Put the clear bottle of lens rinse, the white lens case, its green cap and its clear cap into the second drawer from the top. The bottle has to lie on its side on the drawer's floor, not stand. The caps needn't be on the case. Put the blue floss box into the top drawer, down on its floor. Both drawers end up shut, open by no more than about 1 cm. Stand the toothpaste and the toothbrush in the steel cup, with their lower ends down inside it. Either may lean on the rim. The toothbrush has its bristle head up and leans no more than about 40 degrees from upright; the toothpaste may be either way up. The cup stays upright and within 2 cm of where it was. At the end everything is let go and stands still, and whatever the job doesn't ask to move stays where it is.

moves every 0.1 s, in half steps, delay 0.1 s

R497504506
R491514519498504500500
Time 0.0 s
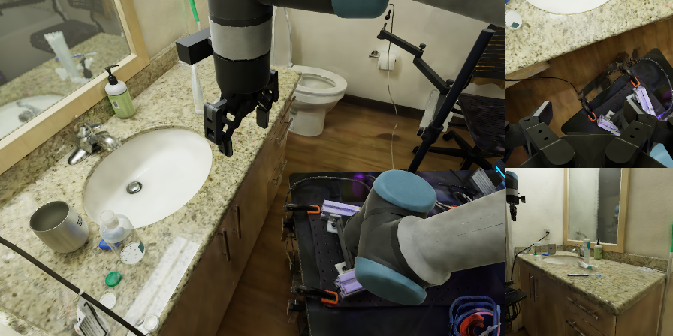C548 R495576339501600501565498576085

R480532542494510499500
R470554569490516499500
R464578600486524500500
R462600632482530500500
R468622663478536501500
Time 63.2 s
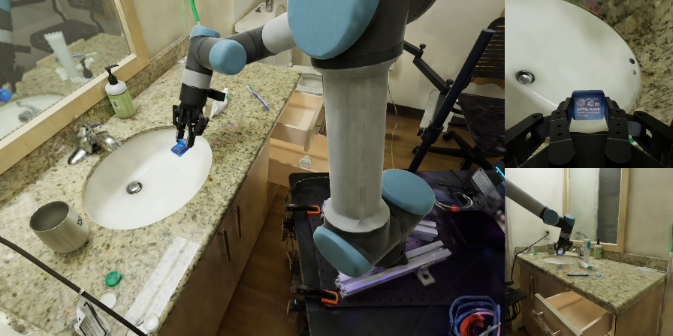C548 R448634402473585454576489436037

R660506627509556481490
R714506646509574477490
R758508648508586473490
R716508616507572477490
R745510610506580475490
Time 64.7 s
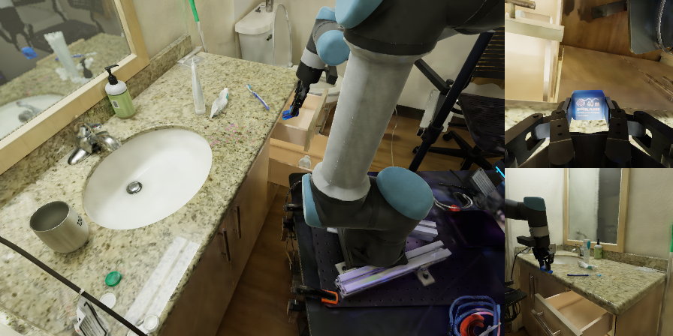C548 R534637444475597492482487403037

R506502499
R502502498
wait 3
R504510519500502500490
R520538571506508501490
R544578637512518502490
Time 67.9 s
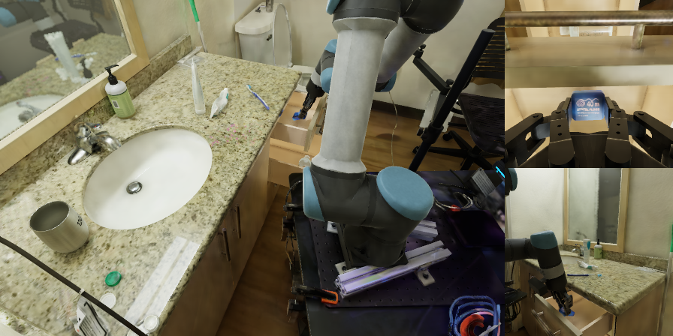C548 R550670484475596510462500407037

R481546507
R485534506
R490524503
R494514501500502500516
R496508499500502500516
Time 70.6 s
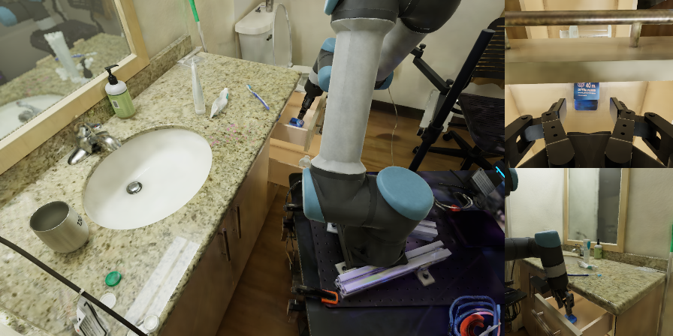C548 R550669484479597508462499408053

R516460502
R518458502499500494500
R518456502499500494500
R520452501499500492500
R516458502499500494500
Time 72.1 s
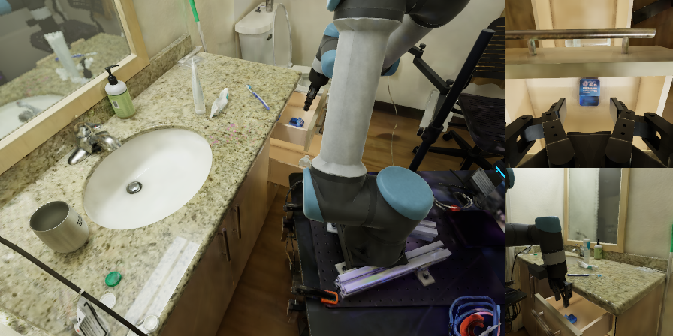C548 R554659484484599506462500408053

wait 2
R508494499
R518486500498500498500
R526478502
R532472502499500494500
R528476504
R531480498
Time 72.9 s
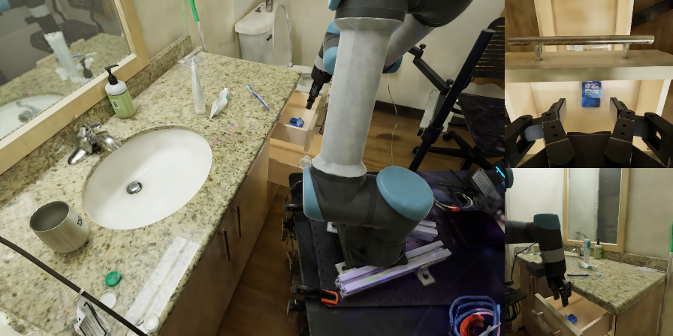C548 R556657484485599506462500408053

R535484495499500496500
R540486491497500495500
R544488490
R536492491
R536494489499500496500
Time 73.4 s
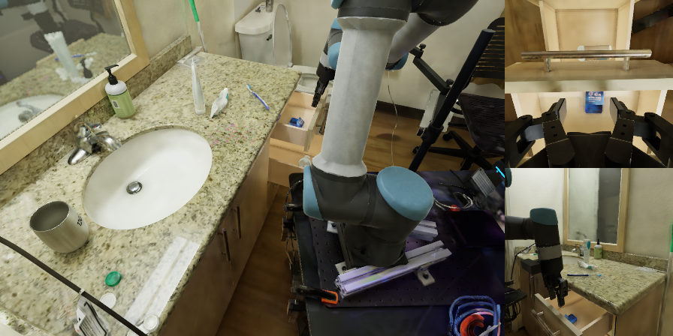C548 R562654483487599505462500408053

R536498487
R539500483
R543502480499500496500
R535502483
R535508483
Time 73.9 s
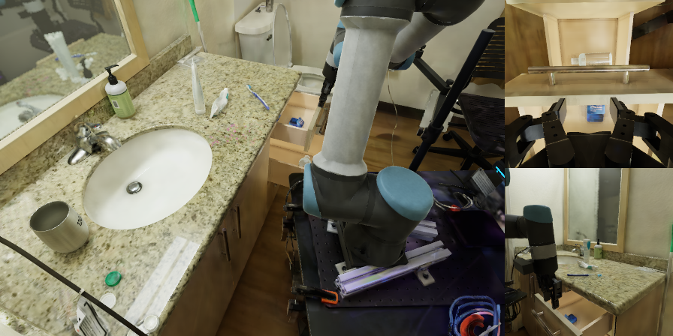C548 R568654482489599505462500408053

R535512483
R537518481498500498500
R539520481
R530518484
R526524485498500498500
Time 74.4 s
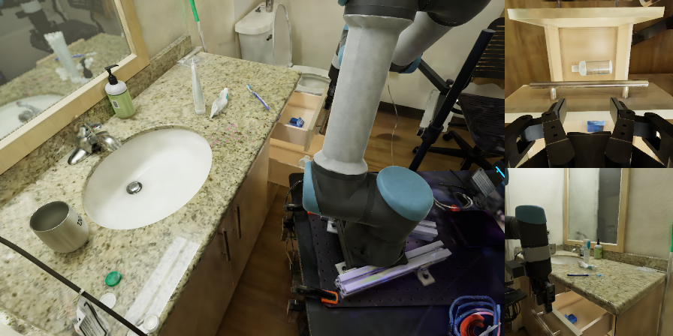C548 R574655480490599504462500408053

R524532487
R522538487
R522544487
R518538488
R514542488
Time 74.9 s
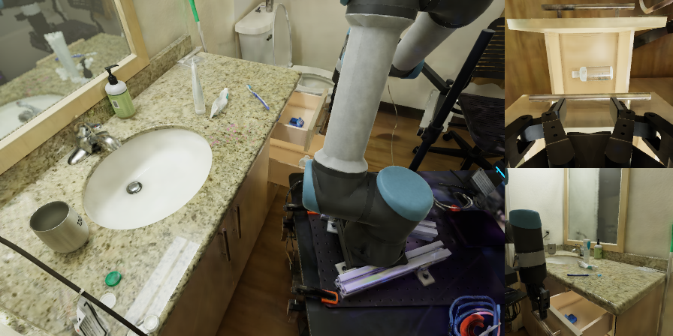C548 R577659478491600504462500408053

R512544489
R512548489
R512552489
R509544491
R503546492
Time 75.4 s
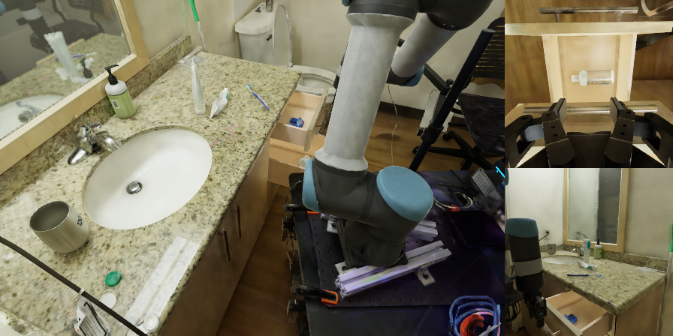C548 R580664477492600504462501408053

R499548494
R497550495
R494548497500500502500
R490538499499500504500
R486528500501500506500
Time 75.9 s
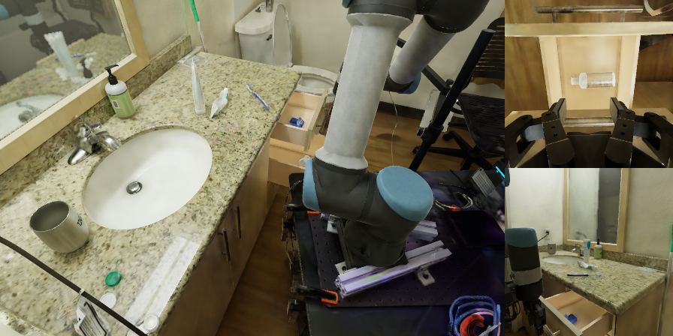C548 R580670477491600504462501408053

R482520502501500508500
R477514503503500508500
R473512504503500508500
R471510506503500508500
R462508509503500510500
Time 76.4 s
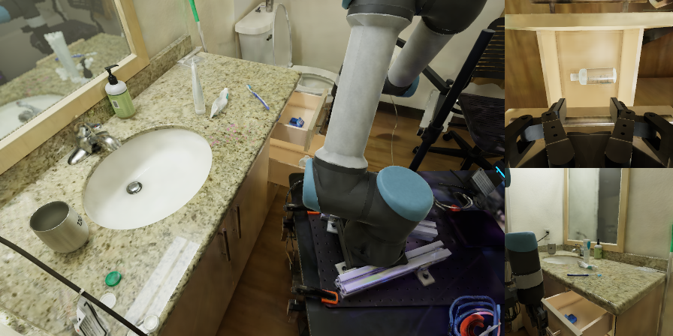C548 R578672478488599506462501408053

R456508510502500512500
R452508514504500515500
R449508515504500515500
R447508517506500515500
R449508517504500515500
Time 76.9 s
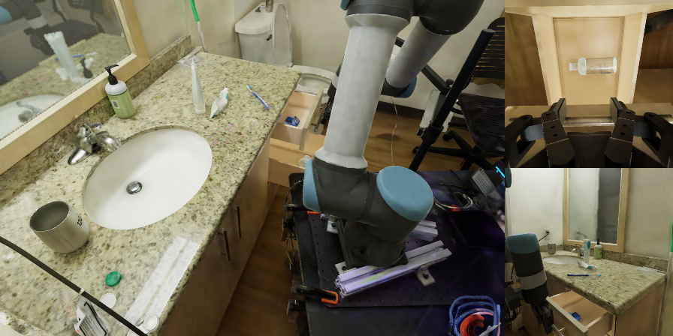C548 R572673480482598508462500408053

R449508517504500515500
R449506517504500515500
R447506517506500515500
R447506519506500517500
R447506519506500517500
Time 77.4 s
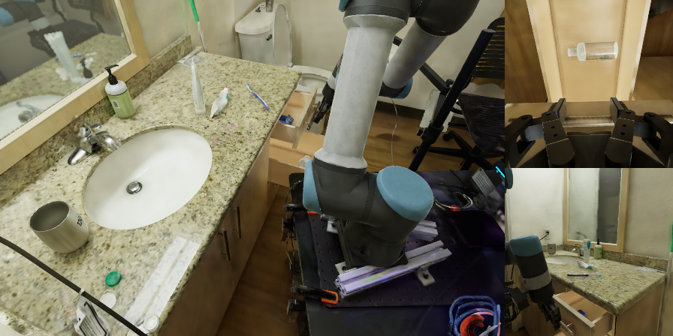C548 R566673483476596510461500408053

R449506517506500515500
R449506517506500515500
R449506517506500515500
R447506517506500515500
R447506519506500515500
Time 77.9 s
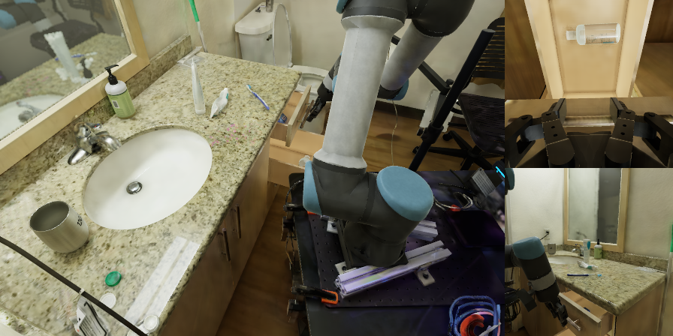C548 R559674486468594514461500408053

R447506519506500515500
R449506517504500515500
R449506517504500515500
R449506517504500515500
R447506517504500515500
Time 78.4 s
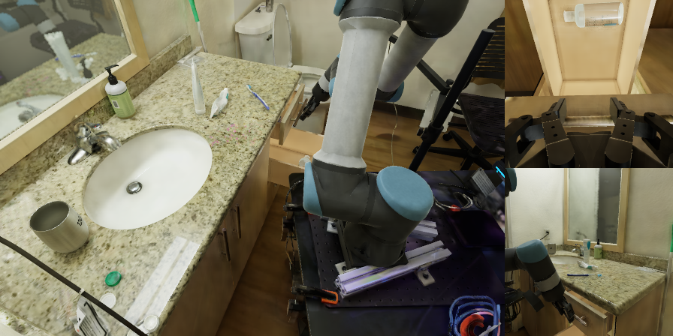C548 R552674488462591517461500408053

R447506517506498517500
R447506519506498517500
R449504517506498515500
R455504516504500513500
R460504513505500511500
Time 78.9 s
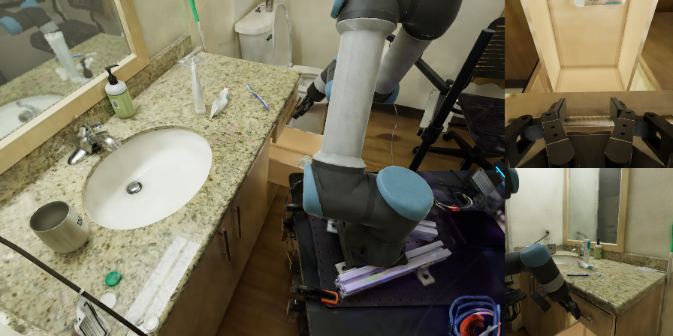C548 R546674491455587519462500408053

R466504510503500508500
R471504508501500506500
R477504505
R483504504
R496496497
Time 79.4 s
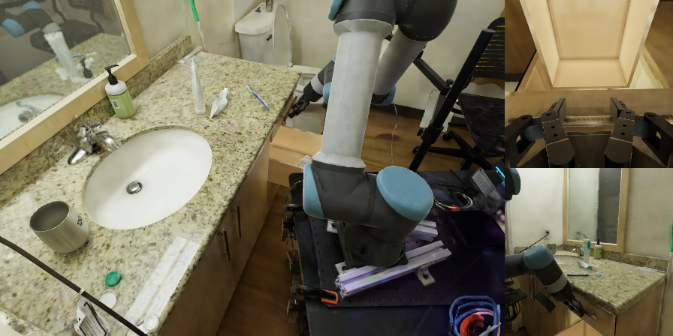C548 R541674493452585520462500408053

R507488493
R518482488
R524478487
R526474483500500500494
R528470484500500500494
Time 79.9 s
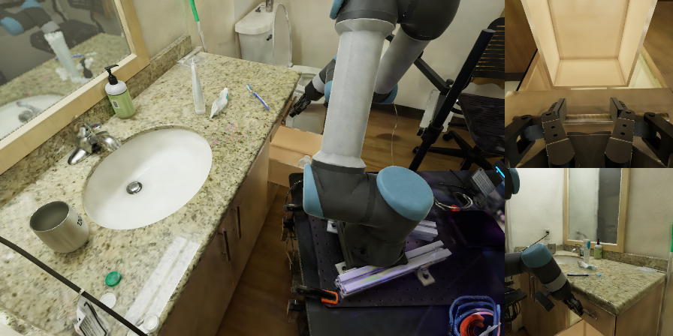C548 R543672492451585520462500408053

R528468484500500500494
R528470484
R520478487
R514486490
R507492493
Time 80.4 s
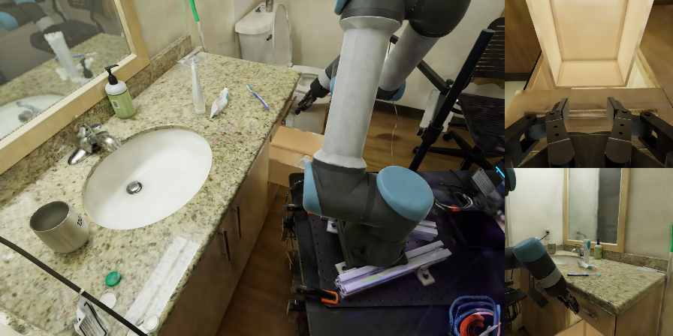C548 R547668491452585521462501408047

R503496494
R499500494
R499500496
R499502496
hold
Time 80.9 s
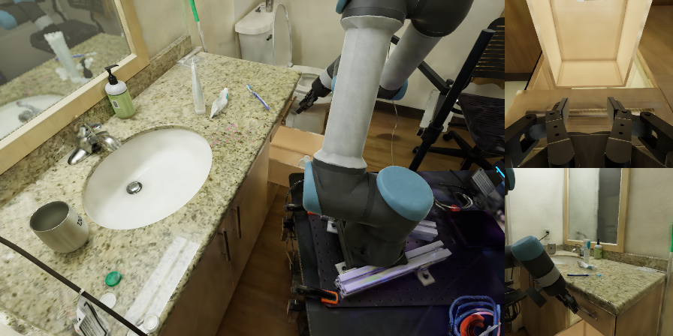C548 R548667490452585521462500408047

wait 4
R493490491498500500500
R479466465494502497500
R458434426489504492500
R438402378484508488500
R424382334478510485500
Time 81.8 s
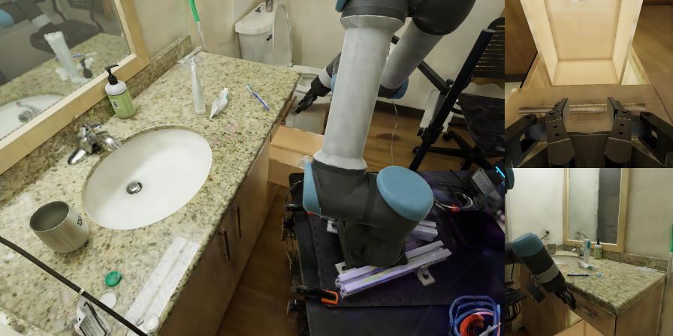C548 R546664486452586519461499408047

R418376301476512481500
R424386288476512481500
R437406298480512481500
R454432336484510484500
R471458387489506488500
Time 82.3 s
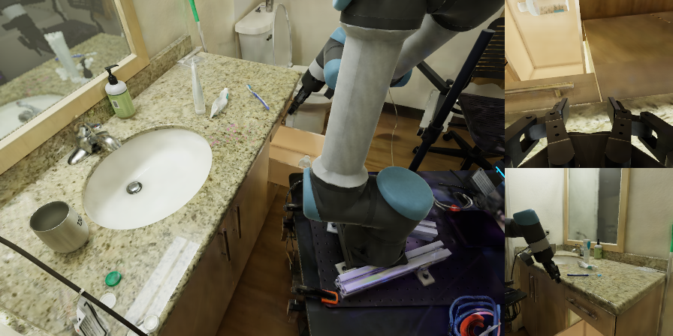C548 R534646459461591511455492411047

R483478431493504493500
R491490464
R494496483
R497498492
R499500496
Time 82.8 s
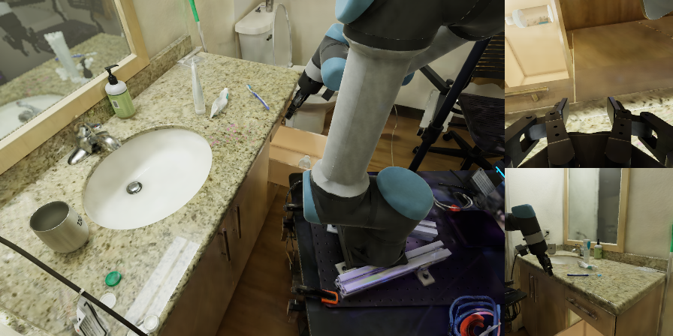C548 R532642448465593509453491412047

hold
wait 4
R492500499502498500500
R470498496502492500500
R437496487502484500500
R394494477502474500500
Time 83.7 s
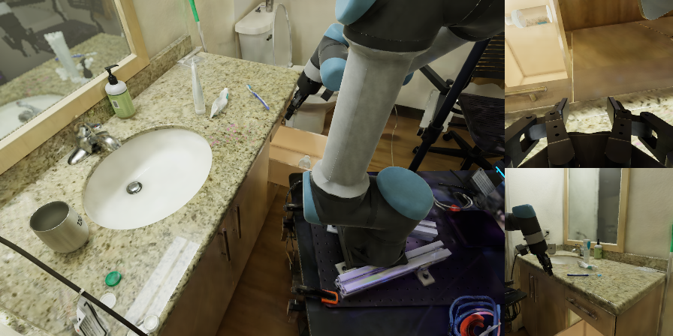C548 R530642447465593508454491412047

R350490461504462501500
R306488441504452501500
R270486414506442503500
R312488426504454503500
R292488399506448503500
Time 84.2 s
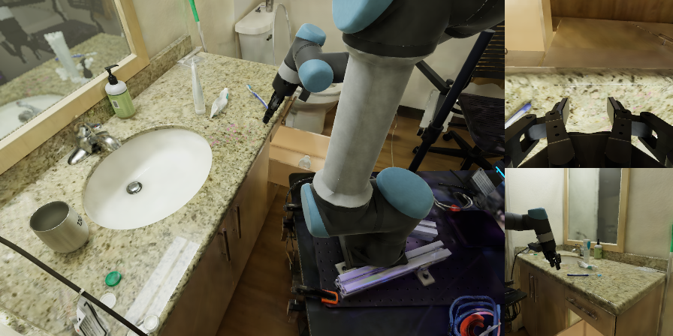C548 R507641440464593503472492404047

R272486368506442503500
R316488388504452503500
R290488350506444503500
R278486310505436505500
R320490340503448505500
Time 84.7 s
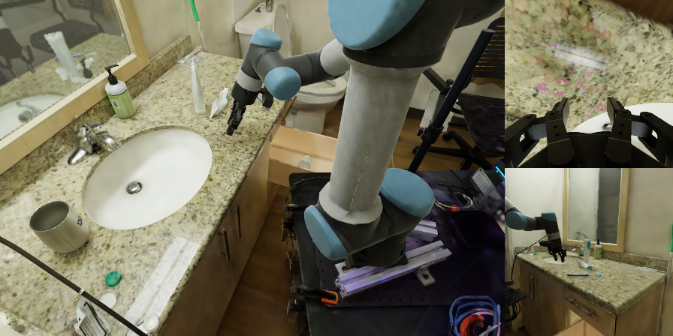C548 R477639422463593494500494400047

R308488296503440505500
R360492344503456505500
R346490297503448505500
R340488252503440506500
R371490293501450504500
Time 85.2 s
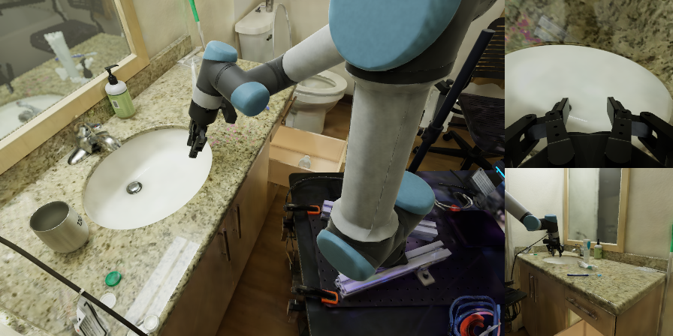C548 R451638395464592486528496404047

R372490252501444504500
R410492314501460504500
R411492278501454504500
R419492249501450506500
R437492294501458504500
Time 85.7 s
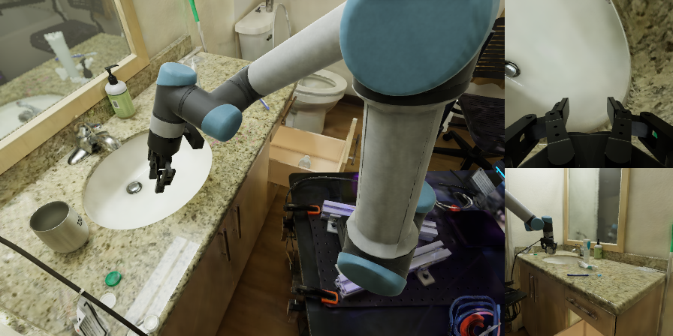C548 R435637365467592478550497413047

R444492274499456504500
R458492274499456504500
R468494278499458504500
R477494299499462504500
R485496345499472504500
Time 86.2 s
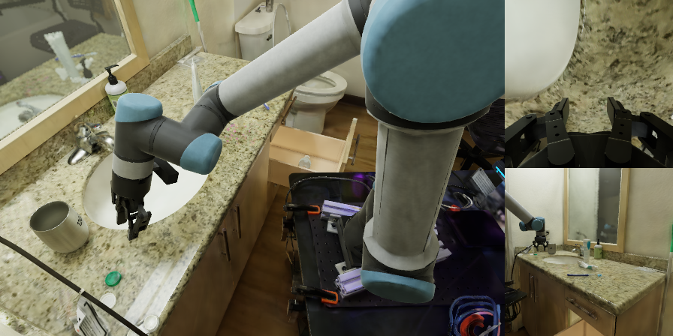C548 R426636328471591471570499429047

R492496396499480504500
R494498439500488502500
R496498469500494502500
R496498485
R495500493
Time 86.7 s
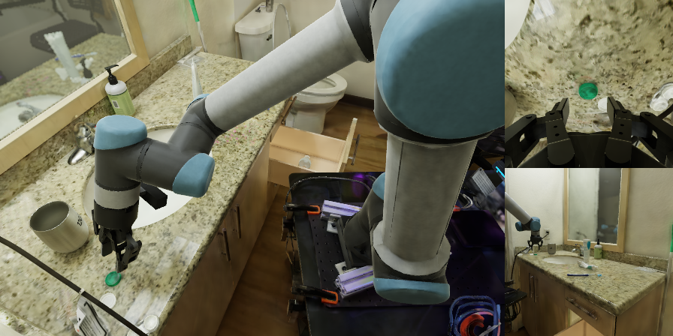C548 R425636312473591468577500436047

R494500497
R496500499
hold
hold
hold
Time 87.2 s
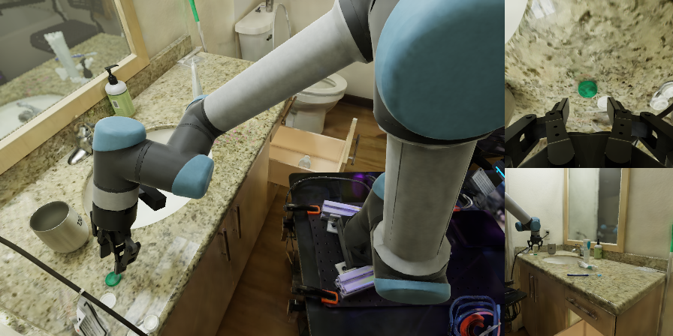C548 R424636311473591468577500436047

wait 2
R497510495
R493520491
R490530486
R488534486
R488538484
R488540484
R488542482
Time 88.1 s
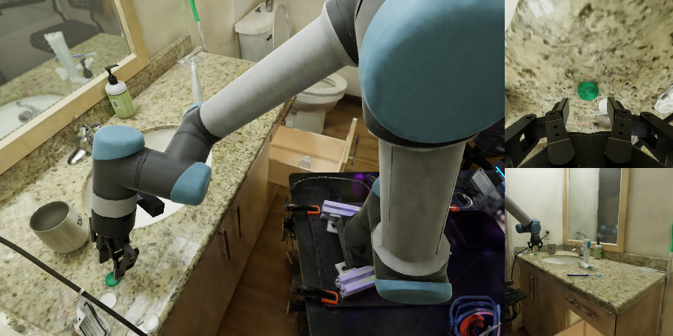C548 R423639310473591467577500436047

R488540484
R490534486
R491526489
R495518493
R497510495
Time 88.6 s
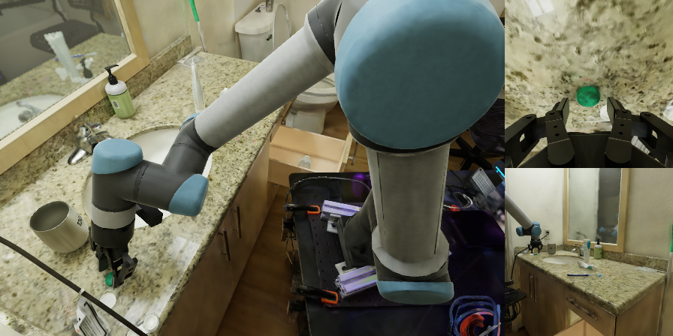C548 R421645308473591467577500436047

R498506498500500500460
R500504498500500500460
R500502500500500500460
hold
R502500500500500500464
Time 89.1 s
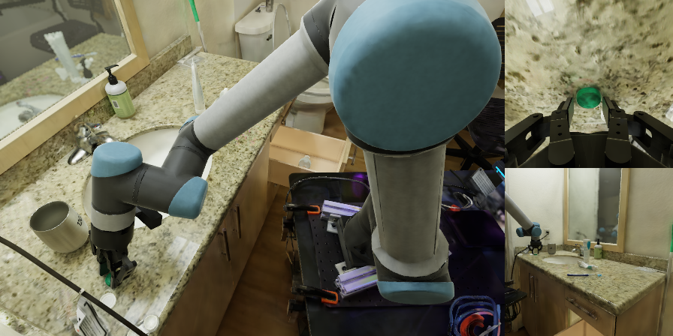C548 R421646307473591467577500436033

R502500500500500498471
R502500500500500498471
R502500500500500498471
hold
hold
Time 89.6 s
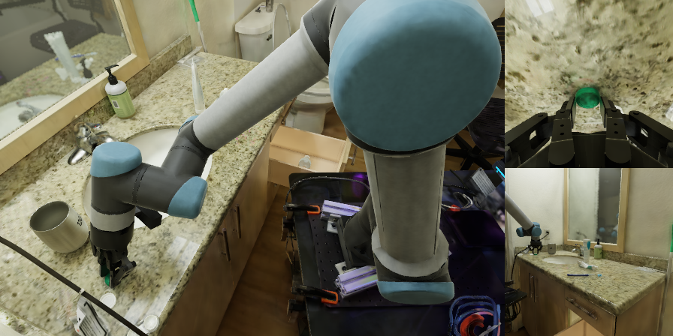C548 R421646307473591467577500436029

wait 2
R504488503
R506478503
R505466505
R505458507
R505452509
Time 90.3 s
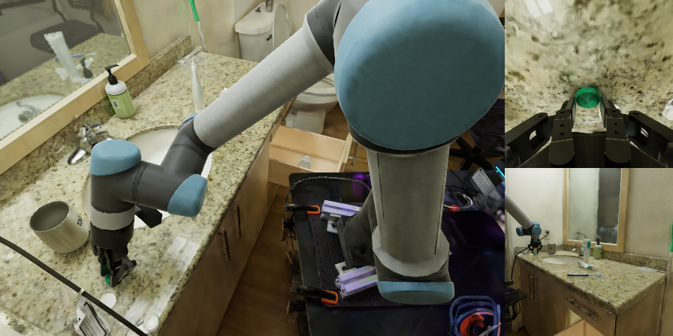C548 R421644307474591467577499436029

R505448511
R505446511
R503446510
R501456508
R499468506
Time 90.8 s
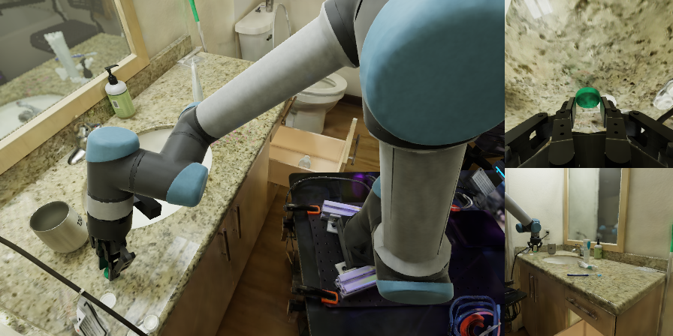C548 R423639308474591468577499436029

R499478506
R497486504
R497490504
R498492502
R498494502
